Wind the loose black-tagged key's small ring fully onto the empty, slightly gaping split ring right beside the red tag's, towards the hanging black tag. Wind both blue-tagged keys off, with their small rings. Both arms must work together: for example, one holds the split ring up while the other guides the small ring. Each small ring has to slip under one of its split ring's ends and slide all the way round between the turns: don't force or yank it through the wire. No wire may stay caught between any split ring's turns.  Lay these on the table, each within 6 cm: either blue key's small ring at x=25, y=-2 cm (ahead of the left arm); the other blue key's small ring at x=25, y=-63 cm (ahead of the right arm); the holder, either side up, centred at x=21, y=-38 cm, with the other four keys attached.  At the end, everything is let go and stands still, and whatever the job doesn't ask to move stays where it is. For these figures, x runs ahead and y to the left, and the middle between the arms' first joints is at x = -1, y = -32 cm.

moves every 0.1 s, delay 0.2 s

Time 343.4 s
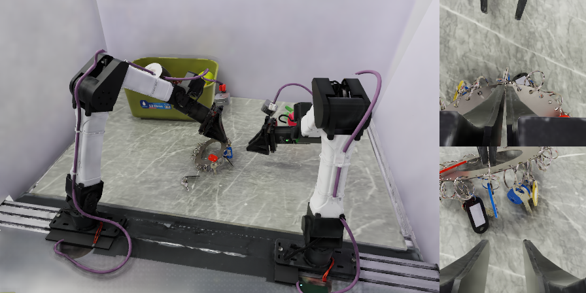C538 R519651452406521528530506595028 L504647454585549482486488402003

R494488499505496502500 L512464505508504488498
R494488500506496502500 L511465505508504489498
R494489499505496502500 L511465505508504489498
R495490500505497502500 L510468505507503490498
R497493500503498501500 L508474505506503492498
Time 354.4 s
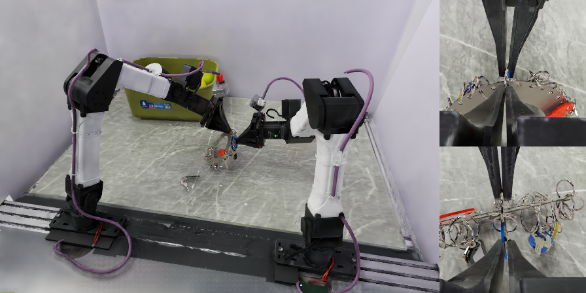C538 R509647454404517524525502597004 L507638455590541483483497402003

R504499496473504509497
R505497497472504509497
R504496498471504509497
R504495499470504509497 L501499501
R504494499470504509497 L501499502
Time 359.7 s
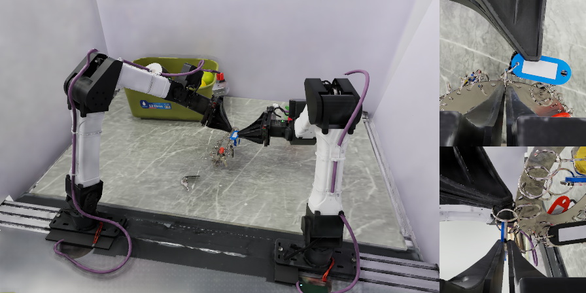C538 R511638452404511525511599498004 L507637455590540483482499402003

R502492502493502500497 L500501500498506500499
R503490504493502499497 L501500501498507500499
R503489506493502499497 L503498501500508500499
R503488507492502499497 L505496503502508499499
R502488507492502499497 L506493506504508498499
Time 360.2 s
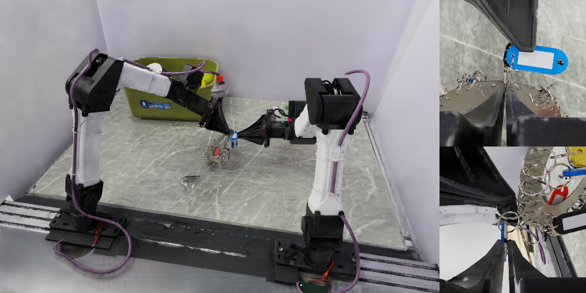C538 R511638452404513525511599489004 L506639454588542478478495403003

R502489508492502498497 L505493505503509498499
R501490508492502498497 L505493505503510498499
R501491509493503498497 L505494503502510499499
R501492508493503498497 L505495501502510499499
R501493506496502498497 L505495499501508498499
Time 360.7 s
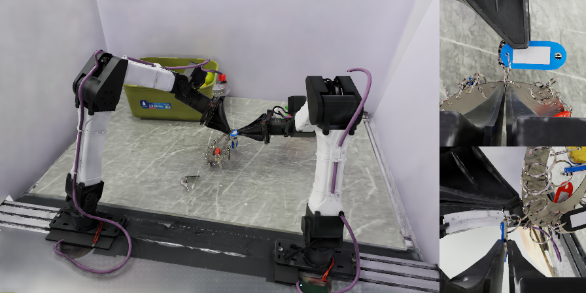C538 R511637454404517524511597477004 L506638455585544472471496404003

R500492506498502498497 L504495499500506497499
R500492505 L504495498500504497499
R501492505 L504495499499503497499
R501492506502501498497 L505494499499503497499
R501491506503501499497 L505494500499502497499
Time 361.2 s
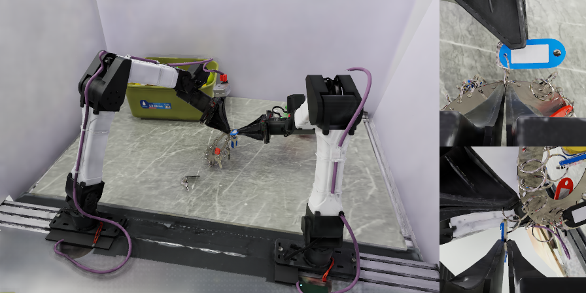C538 R511637454405519524512595470004 L506638456583546468466498406003

R501492506503501499497 L504494499499502498499
R501495504503501499497 L503495498
R501498503 L502497497
R501500502 L502498497
R501501502 L501499497
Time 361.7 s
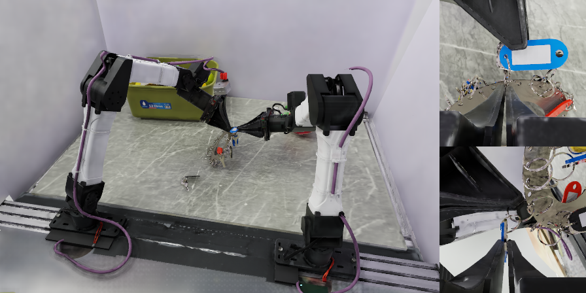C538 R511635455405520524512595471004 L507637457583544467465498407003

L501499498
hold
hold
hold
hold
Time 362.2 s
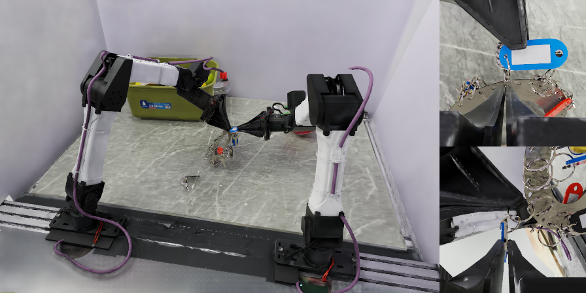C538 R511635455405520524513595472004 L507637457584544467464498407002

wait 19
R501501502
R501501503
R501501505
R501502506
R500503507
R500504507 L499502498
R500505507 L499502498
R500505507 L499502498
R500505506 L498503498
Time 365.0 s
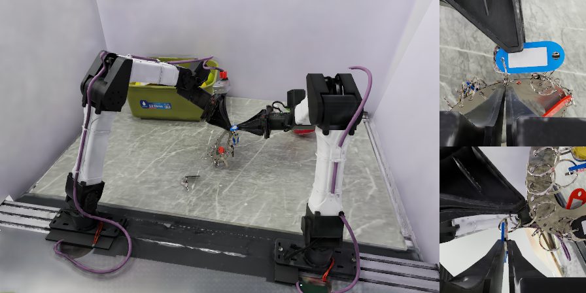C538 R511634456405519523512596473004 L507636457584543467464499407002

R500505506 L498503498
R500505505 L498502498
R500505505 L498502498
R500504505 L498502498
R500505505 L498503498
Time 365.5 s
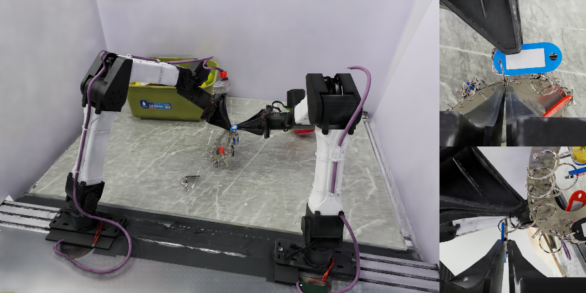C538 R510634457404518523512596473004 L507636457584543467464499407002

R500504504 L498502498
R500504504 L498503498
R500504504 L498502498
R500504504 L499502497
R500504504 L499502497
R500504504 L499502498
R500504503 L499502498
R500504503 L499502498
R500505505 L499502498
R500505507 L499502497
R499505509 L499502498
R499505510499503498497 L499502497
R499505509499503498497 L499503496
R499505507499503498497 L499503495
R500505507499503498497 L500503494
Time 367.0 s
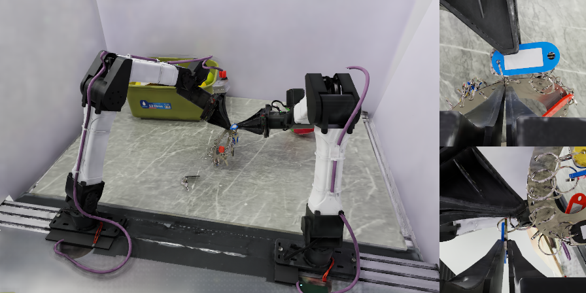C538 R510634458404518522512596474004 L507636458584543468465500406002

R500505506499503498497 L500503494
R500505506499503498497 L500503494
R500505506499503498497 L500503494
R500505506499503498497 L500503494
R500505506499503498497 L500503494
R500505506499503498497 L500503494
R500505505499503498497 L500503494
R500505505499503498497 L500503494
R500505505500503498497 L500503494
R500505505500503498497 L500503494
R501505505500503498497 L500503494
R503505505500503498497 L500503494
R503505505500503498497 L500503494
R503505505500503498497 L500503494
R503505505499503498497 L500503494
R503505505499503498497 L500503494
R503505505499503498497 L500503494
R503505505499503498497 L500503494
R503505504499503498497 L500503494
R503505504499503498497 L500503494
R503505504499503498497 L500503494
R502505504499503498497 L500502494
R503505504499503498497 L500503494
R502505504499503498497 L500503494
R503505504499503498497 L500503494
R504505504499503498497 L500503494
R505505503499503498497 L500503494
R507505502499503498497 L500503494
R508505502499503498497 L500503494
R508505502499503498497 L500503494
R507505502500503498497 L500502495
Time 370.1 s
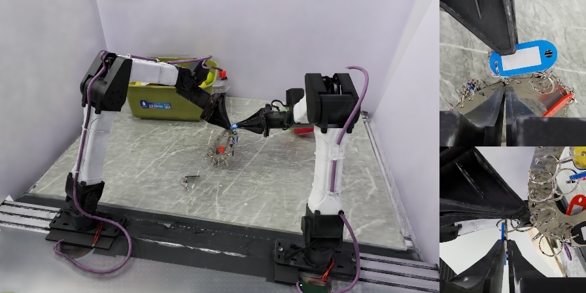C538 R510634459404517522511596473004 L506636458584543468465500406002

R507505502500503498497 L500502495
R507504502500503498497 L500502495
R507504502500503498497 L500502495
R507504502500503498497 L500502495
R507504502500503498497 L500502495
R507504502500503498497 L500502495
R506504502499503498497 L500502495
R506504502499503498497 L500502495
R506504502499503498497 L500502495
R506504502499503498497 L500502495
R506504502500503498497 L500502495
R507504501501503498497 L500502495
R508504501503502497497 L500502495
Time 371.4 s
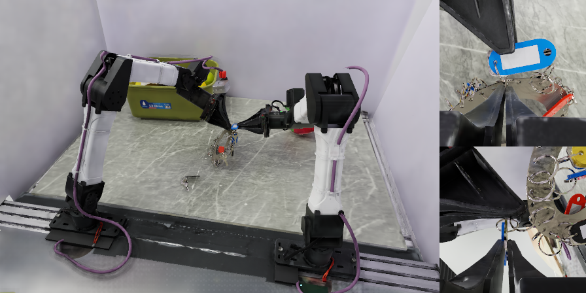C538 R511635458404518522512596473004 L507637458584543468465499406002

R509504500504502497497 L500502495
R510504499505502497497 L500502495
R510503499506502497497 L499501495
R511503499506502497497 L499501496
R510502499505502497497 L499500496
R510502499503502498497 L499500496
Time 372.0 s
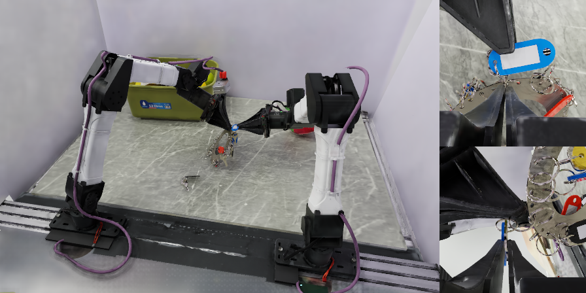C538 R511635458404518522513597478004 L507637458584543468465499406002

R510501499502503498497 L499499496
R509500499501503498497 L499499496
R509500499501503498497 L499499496
R509500499501503498497 L499499496
R509500499501503498497 L499499497
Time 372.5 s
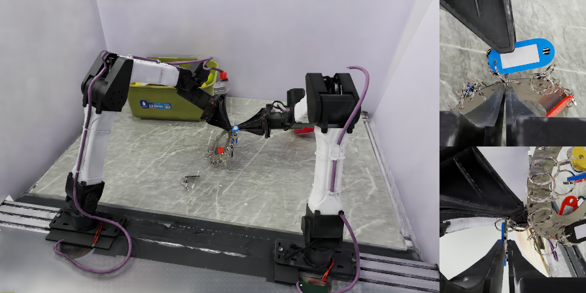C538 R511636458404518522514597480004 L507637458584544468465499406002

R509500500501503498497 L499499497
R509500500501503498497 L499498497
R509500500501503499497 L499498497
R509499500501503499497 L499498497
R509499500501503499497 L499498497
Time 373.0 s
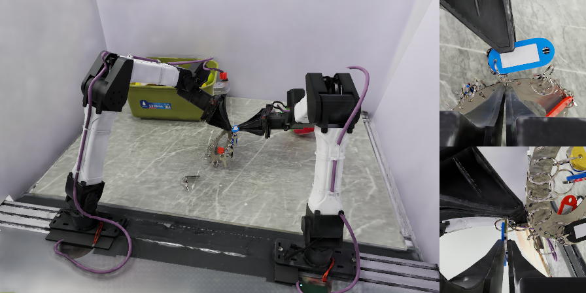C538 R511636458404518522514597480004 L507638458584544467465499407002

R509499500501503499497 L499498497
R510499499501503499497 L499498497
R510498499501503499497 L499498497
R511497499501503499497 L499498497
R512496498501503499497 L499498497
R513496498501503499497 L499498497
R513495498501503498497 L499498497
R513495498501503498497 L498498497
R513495499501503499497 L498498498
R512495500502503499497 L497498499
R511495501502503499497 L497498499
R511495500502503499497 L497498499
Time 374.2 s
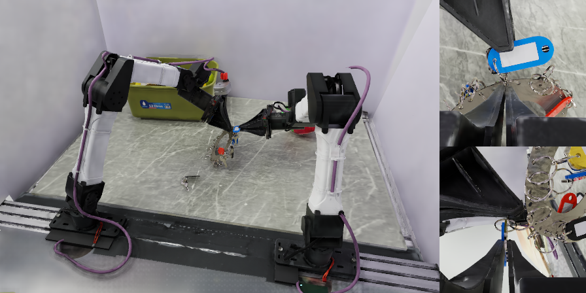C538 R512636457404519522515597479004 L507638457584544467464498407002

R511495501502503499497 L497498499
R511495501502503499497 L497498499
R511495501502503499497 L497498499
R511495501502503499497 L497498499
R511495501502503499497 L497498499
R511495501502503499497 L497498499
R511495501502503499497 L497498499
R511495500502503499497 L497498499
R509495502502503499497 L497498499
R507494503502503499497 L497498499
R505494505502503499497 L497498499
R503494506502503499497 L497498499
R502494508502503499497 L497498499
R500494509502503499497 L497498499
R498494511503503499497 L497498499
R497495512503503499497 L497498499
R497496511504503499497 L497498499
R498496510504502498497 L497498498
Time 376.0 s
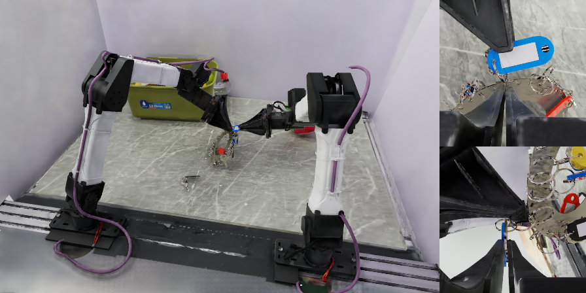C538 R512635458404519522514597478004 L507638457584543467464499407002

R499496509504502498497 L498498497
R499496509504502498497 L498498496
R499496508504502498497 L498498496
R500497507504502498497 L498499495
R500497507504502498497 L498499495
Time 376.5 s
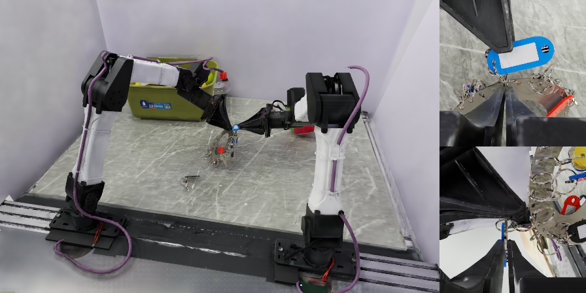C538 R511635459404519522514597478004 L507637458584543468465499406002

R500497507503502498497 L498498495
R500497507503502498497 L498499495
R500497507503502498497 L498499495
R500497507504502498497 L498499495
R500497506504502498497 L498499495
R500497506504502498497 L498499495
R500497506504502499497 L498499495
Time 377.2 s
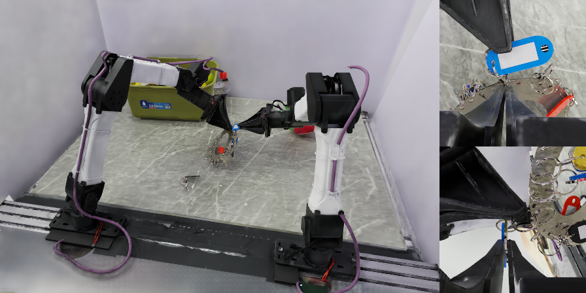C538 R511635459404519522514596478004 L507637458584543468465499406002

R500497506504502499497 L498499495
R500497506504502499497 L498499495
R500497506504502499497 L498498495
R500497506504502499497 L498499495
R500497506504502499497 L498499495
R500498505504502499497 L498499495
R500498505504502499497 L498499495
R500498505503502499497 L498499495
R499498505503502499497 L498499495
R500498505503502499497 L498499495
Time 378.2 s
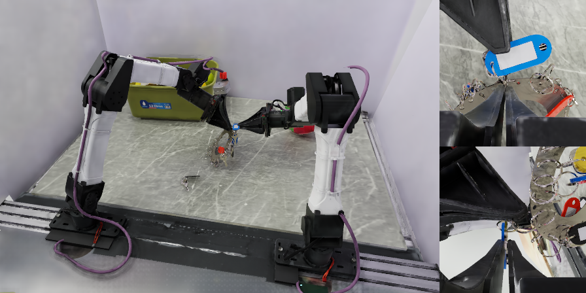C538 R511635459404519523514597478004 L507637458584543468465499406002

R500498504503502499497 L498499495
R500498504503502499497 L498499495
R500498504503501499497 L498499495
R499498504503501499497 L498499495
R499498504503501499497 L498499495
R499498504503501499497 L498499495
R501497503503501499497 L498499495
R503497503503501499497 L498499495
R504497502503501499497 L498499495
R506496501503501499497 L498499495
R507496501503501499497 L498499495
R509496500503501499497 L498499495
R509496500507500498497 L498499495
R510496499512500497497 L498499495
R510495499517499496497 L498499495
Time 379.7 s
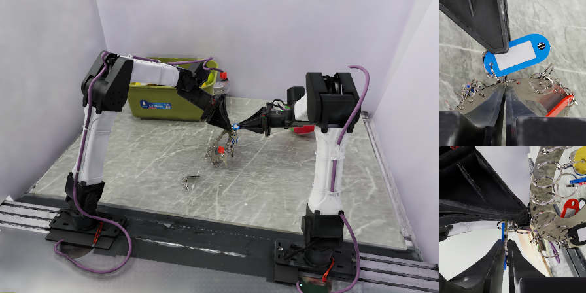C538 R511635459405520523515597479004 L507637458584543468465499406002

R510495498519498495497 L498499495
R510494498521498495497 L498499495
R510493498521498495497 L498499496
R511493498522498495497 L498498496
R511493498522498494497 L498498497
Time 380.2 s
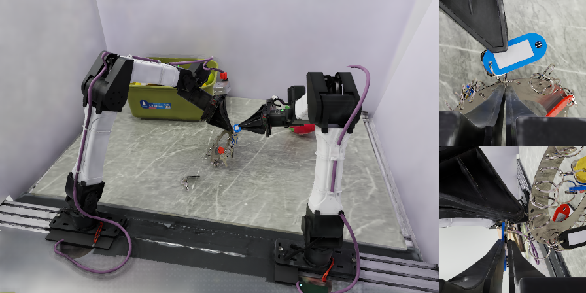C538 R512636459405519523519598494004 L507638458584543468464499407002

R511493498518499495497 L497498497
R510493498513500497497 L497498498
R510494499509500498497 L497498498
R510494499507501499497 L496498499
R510494499506501499497 L496498499
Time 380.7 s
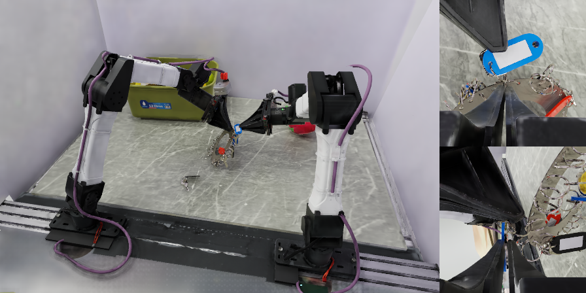C538 R512635459405519523522597511004 L507638457584543467464499407002

R510494499506501499497 L496498499
R509494499506501499497 L496498499
R509494500505501499497 L496498499
R509494499505501499497 L496498499
R509494499505501499497 L496498499
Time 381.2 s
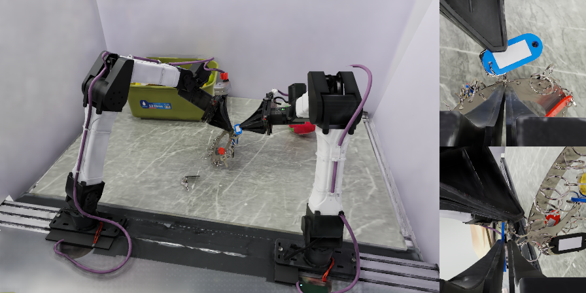C538 R512635459405519522522597512004 L507638457584543467464499407002

R509494499505502499497 L496498499
R509494499505502499497 L496498499
R509494499505502499497 L496498499
R511494498504502499497 L496498499
R512495497503502499497 L496498499
R513496496503502500497 L496498499
R514496495502502500497 L496498499
R515496495 L496498500
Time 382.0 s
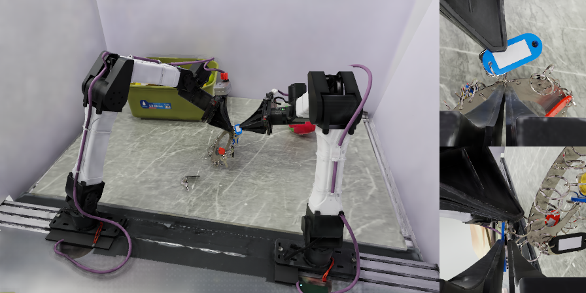C538 R513635459405520522523597512004 L508638457584543467464499407002

R516497494 L496498500
R516498494501502501497 L495498500
R514499494500503501497 L495498501
R513500494499503502497 L494498502
R513501494498503502497 L494498502
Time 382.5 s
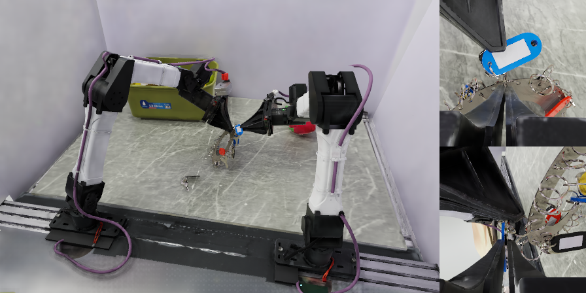C538 R513635458404519522522597511004 L508638456584543466463499407002

R512502493497504502497 L494498502
R511503493497504502497 L493498502
R510504493496504503497 L493498503
R508504493495503503497 L493498503
R507504493495503503497 L493498504
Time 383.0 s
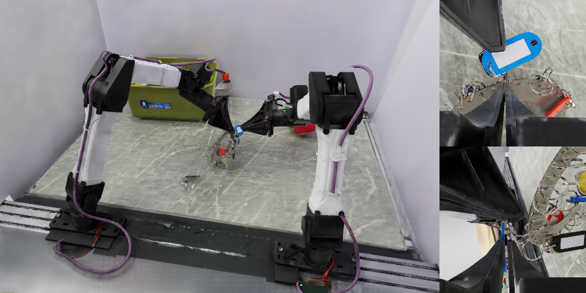C538 R513635458404518523520598508004 L508638456583543466463499407002

R506504493494503504497 L494498504
R506504493495503503497 L494498504
R506504493496502502497 L494497504
R506504494497501502497 L494497504
R506504494497501501497 L494497504
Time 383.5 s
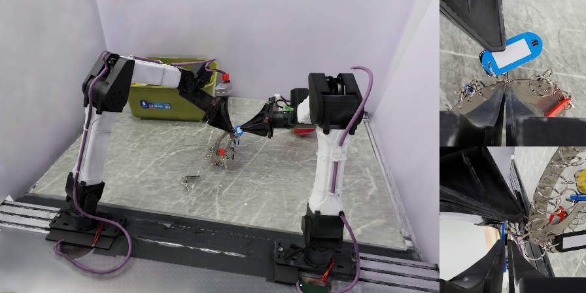C538 R513636457404516524518598505004 L508638456583544466463498407002

R506504494 L495498503
R506504494 L496498502
R506504494 L496498502
R506504494 L496498502
R506504494 L496498502
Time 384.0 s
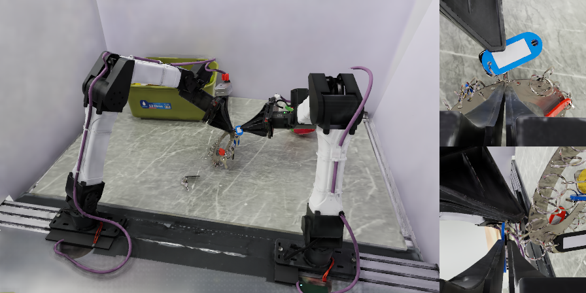C538 R513636457404516524518598504004 L508638455583543466463498407002

R506504494 L496498502
R505504494 L496498502
R505504494 L496498502
R505504494 L496498502
R506504494 L496498502
R506503493497501501497 L496498502
R506502492495501502497 L496498502
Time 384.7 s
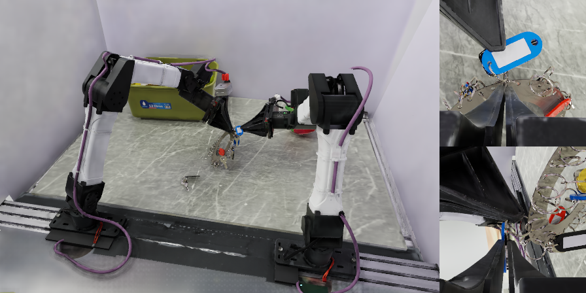C538 R513636457404516524518598504004 L508638455583543466463498407002

R506501491494501502497 L496498502
R506500490493501502497 L496498502
R506499489493501502497 L496497503
R506498488493501502497 L496498503
R506498487493502503497 L496497503
R506497487493502503497 L496497504
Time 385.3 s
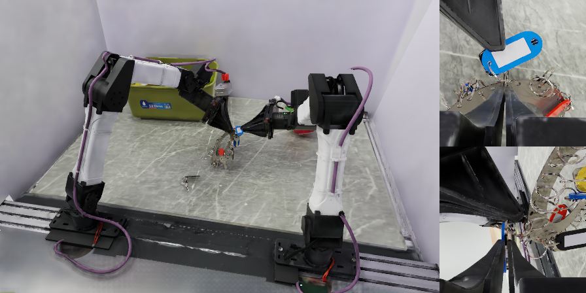C538 R513636457404516524517599500004 L508638455583543465462497407002

R506497487493502504497 L497498505
R506497489493501504497 L497497507503497500499
R506497489494501503497 L496497508503497500499
R506497490495500503497 L496498509503497500499
R506496491496500502497 L497497509503497500499
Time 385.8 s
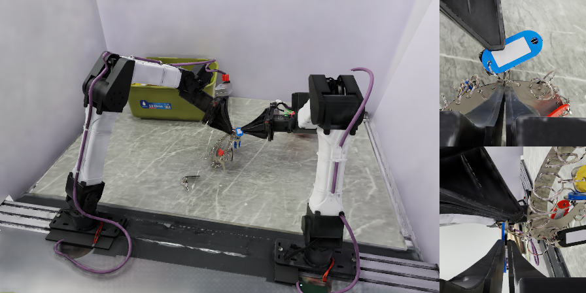C538 R514636455405515525514599494004 L508638454583543463461495408002

R506496491497500502497 L496497510504497500499
R506496491497500502497 L496497510504497500499
R506496491498499502497 L496497510504497500499
R506496491 L496497510504497500499
R506496491 L496497510504497500499
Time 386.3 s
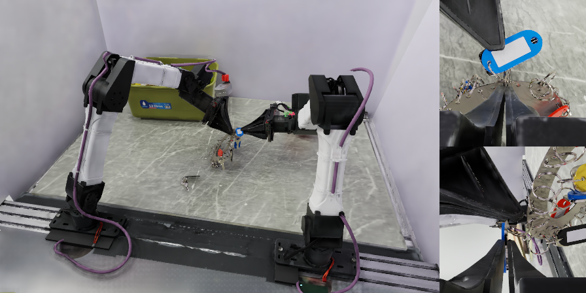C538 R514636455405515526514599492004 L508638453583542463461495408002

R506496491 L496497510504497500499
R506496491 L496497510504497500499
R506496491 L496497510504497500499
R506496491 L496497510504497500499
R506496491 L496497510504497500499
R506495492 L496497510504497500499
R506493492 L496497510504497500499
R507492492 L496497510504497500499
R507490492 L496497510504497500499
R508489493 L496497510504497500499
R508488493 L496497510504497500499
R508488493 L496497510504496500499
R508488494 L496498510504496501499
R507488494 L496498511504496501499
R507488494 L496497511504496501499
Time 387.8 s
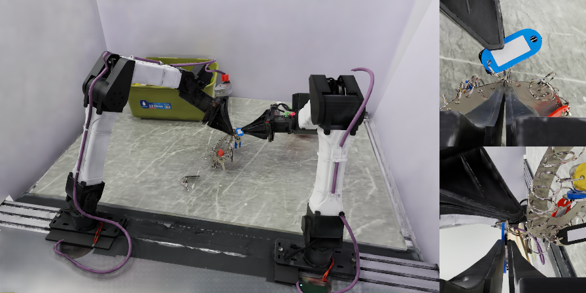C538 R514636455405516526514599490004 L508638453583541462461495408002

R507488494 L496497511504496501499
R507488494 L496497511504496501499
R507488494 L496497511504496501499
R507488494 L496497511504496501499
R507488494 L496497511504496501499
R507488494 L496497511504496501499
R507488494 L496497511504496501499
R507488494 L496497511504496501499
R507488494 L496497511504496501499
R506487496500499501497 L496497511504496501499
R505487498 L496497511504496501499
R505487500499499501497 L496497511504496501499
R504487502499499500497 L496497511504496501499
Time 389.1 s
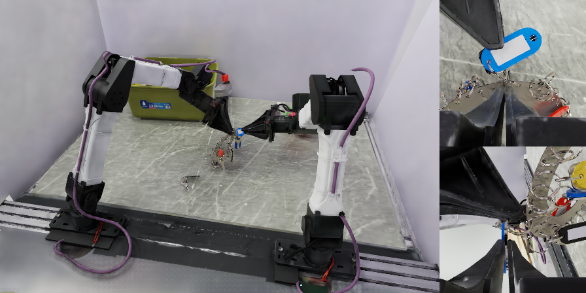C538 R514636455405516525514598489004 L508638453583541462460495408002

R503487504499500500497 L495497511504496502499
R503487505499500500497 L495498510503496502499
R502488505 L495498509503496502499
R501488507499500500497 L495498508503496502499
R501489505 L495499507502496503499
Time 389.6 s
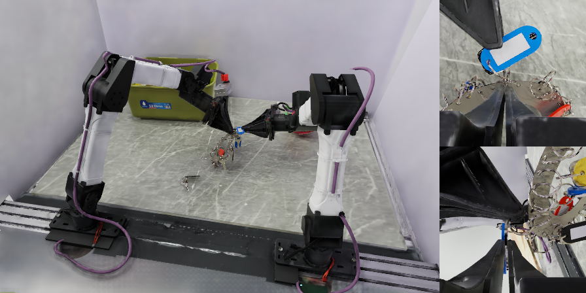C538 R514636456405518525514598484004 L508638454583541463461497408002

R501489504 L494499506502496503499
R501490502 L493500505501496504499
R501491501502498501497 L493500505501496504499
R501491501503498501497 L493500505501496504499
R501490501503498501497 L493500505501496504499
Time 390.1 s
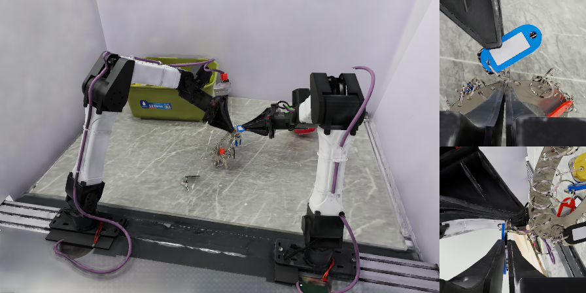C538 R514635457405519526515597481004 L509637455584540464461499408002

R501490501504498501497 L493500505501496504499
R501491501504498501497 L493500505501496504499
R500490501504498501497 L493500505501496504499
R500490501504498501497 L493500505501496504499
R500491501504498501497 L493500505501496504499
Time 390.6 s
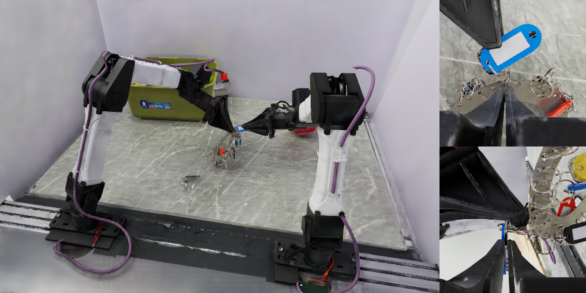C538 R514635457405520526515597481004 L509637455584540464461499408002

R500490501504498501497 L493500505501496504499
R500491501503498501497 L493500505501496504499
R500491499503498502497 L493500505501496504499
R499491497502498502497 L493500505501496504499
R498491495502498502497 L493500505501496504499
R498491493 L493500505501496504499
R497491492501499502497 L493500505501496504499
R496491490 L493500505501496504499
R496491490 L493500505501496504499
R497491490 L493500505501496504499
R497490491 L494500506501496503499
R497490491 L494500506501496503499
R497490491 L494500506501496503499
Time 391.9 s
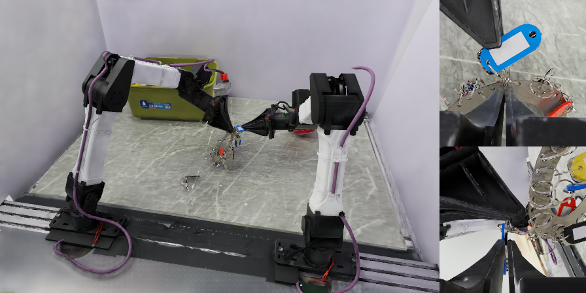C538 R514635457405519526514597481004 L508637455584540464461498408002

R497490491 L494499505501497503499
R497491491500497502497 L494500505501497503499
R497491492500497503497 L495500505502497503499
R498492493500496503497 L496500505502497503499
R498493494500497503497 L496501505502497503499
